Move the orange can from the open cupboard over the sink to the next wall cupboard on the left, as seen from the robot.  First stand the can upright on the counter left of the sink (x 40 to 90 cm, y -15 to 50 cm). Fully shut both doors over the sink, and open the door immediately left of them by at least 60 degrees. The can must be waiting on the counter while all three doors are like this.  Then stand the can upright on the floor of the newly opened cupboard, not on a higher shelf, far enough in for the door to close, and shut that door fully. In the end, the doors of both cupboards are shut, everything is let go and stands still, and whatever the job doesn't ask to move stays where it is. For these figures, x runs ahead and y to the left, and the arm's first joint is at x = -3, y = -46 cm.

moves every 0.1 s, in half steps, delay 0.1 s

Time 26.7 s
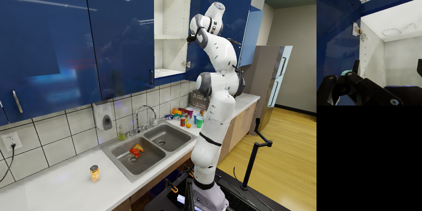C522 R568500566479558578404502473088e571542425

R682496481513496502500
R682514471516492507500
R683528461517488513500
R682542455521484518500
R682548453526480524500e575506442
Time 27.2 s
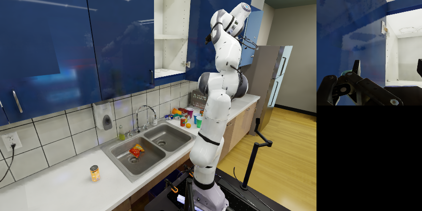C522 R600499562476552582405505469088e576543426

R679554455530478526500e585514447
R678558460533478527500
R669564473535476526500
R661566487536474527500
R638566506534476528500
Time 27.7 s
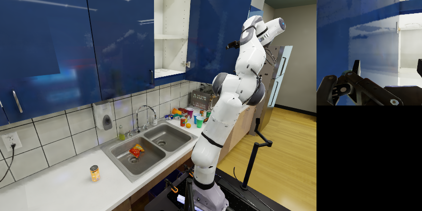C522 R634507553463535586409504459088e591546418

R618564523532476529500
R584554540527482525500
R559546553523486521500
R525544571517490516500
R503542588512494511500
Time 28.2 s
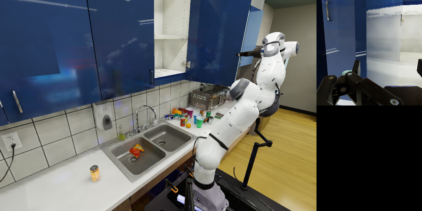C522 R652518557449515585414501448088e611557420

R487538588508496509500
R479534584504498507500
R489526554
R506520529
R518516510
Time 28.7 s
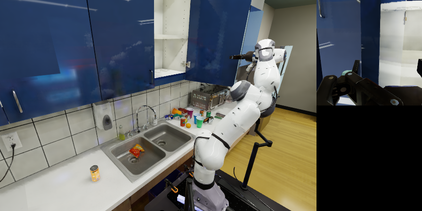C522 R646523571446509583416501445088e614561427

R525516503
R524516504
R521518503
R517516504
R510512505
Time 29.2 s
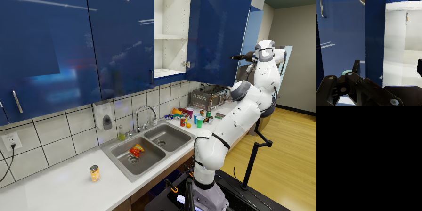C522 R648523571446509584416501446088e615562428

R503506505
R498500504
R497496502
R497496499
R499496498
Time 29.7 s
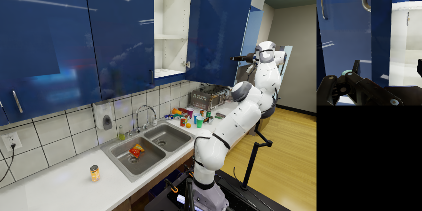C522 R649525572446508584416500446088e616563428

R499498498
hold
hold
hold
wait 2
R486500481
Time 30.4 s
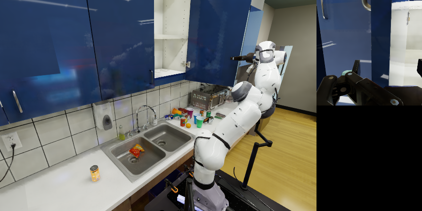C522 R649525572446508584416499446088e616563427

R475500464499498498500
R463504445496496498500
R457510435496494498500
R436516415495490496500
R417520396495486496500
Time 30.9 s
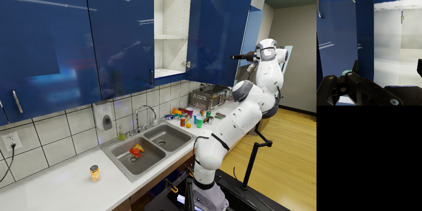C522 R645522566445509583416499445088e613559420

R396522381494484494500
R381526376494484494500
R371530383494484494500e426470369
R364532391494484494500e436486370
R356530397498484497500
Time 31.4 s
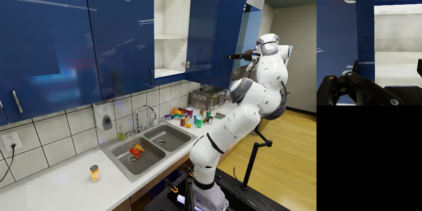C522 R626521545439515578421499439088e602552400

R350522395499482498500
R341516396500482500500
R336512402502482499500
R330512412502484499500
R326512420502486499500
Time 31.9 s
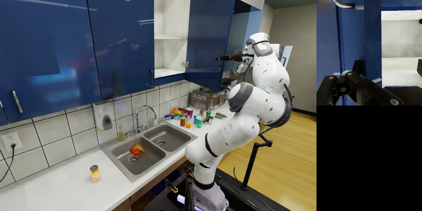C522 R600523530433519572427499432088e593552383

R324512433502486499500
R325514442502488499500e484536425
R324514456502490499500
R325514465502490499500
R326512478503492501500
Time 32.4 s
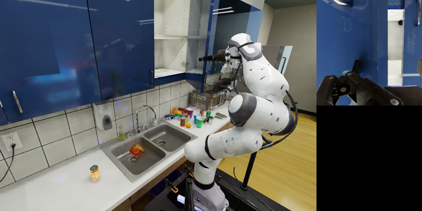C522 R571523522428520567432499427088e589556372

R327510490501492502500
R328508503502492503500
R328508515501490506500
R333506531501492506500
R335506546501492506500
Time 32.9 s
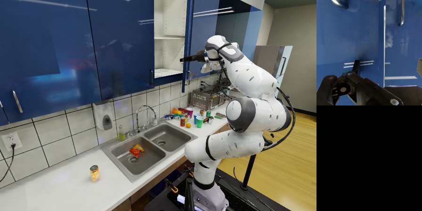C522 R536524522425521563435501424088e586555372

R340504562500494504500e483456579
R343502574502494503500
R349496587502496503500
R355492597503496505500
R374490597503498505500
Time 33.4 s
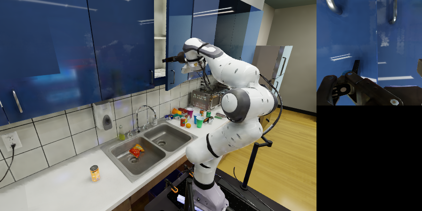C522 R507526532423520561438499422088e583548384

R390488596505498504500
R417486582507498503500
R437484570507498503500
R454482555508498502500
R465480543508498502500
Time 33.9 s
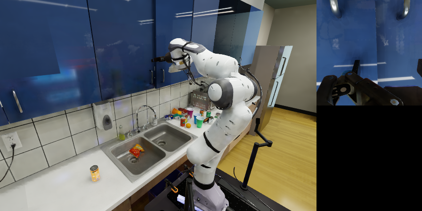C522 R490527545422520560439498421088e575542400

R477482528507500503500
R487484520507500503500
R493486511507500503500
R497488507507498503500
R496488505507498503500
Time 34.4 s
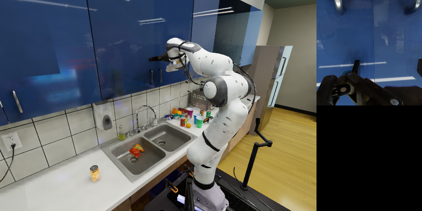C522 R486526550423520560438498421088e572541405

R498490504507498503500
R498492504
R499496506
R499498503
hold
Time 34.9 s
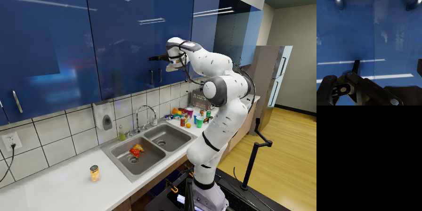C522 R486525550422517560439500421088e571541405

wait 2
R488496477499498498500
R475492452498498497500
R452490407497494495500
R433490370493494493500
R423498343492494491500
